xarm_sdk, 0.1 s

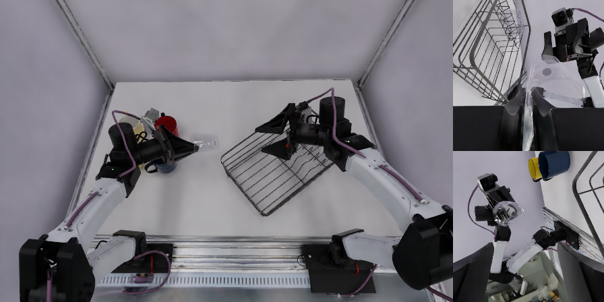R 275 -72 262, 36 87 -33, -22 -27 -94, 75. L 263 126 239, 50 -85 -18, -10 -26 96, 6. Camera -113 13 858, 50 3 -86, 1 -100 -3
right.set_servo_cartesian([275.2, -72.0, 262.2, -109.6, 5.5, -24.5])
right.set_gripper_position(742)
left.set_servo_cartesian([263.4, 126.4, 238.8, 100.3, -12.5, 28.3])
left.set_gripper_position(57)

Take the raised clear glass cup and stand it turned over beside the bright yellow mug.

right.set_servo_cartesian([286.7, -104.4, 239.6, -121.9, 4.1, -34.2])
right.set_gripper_position(697)
left.set_servo_cartesian([238.3, 169.1, 212.6, 112.6, -10.8, 25.9])
left.set_gripper_position(0)
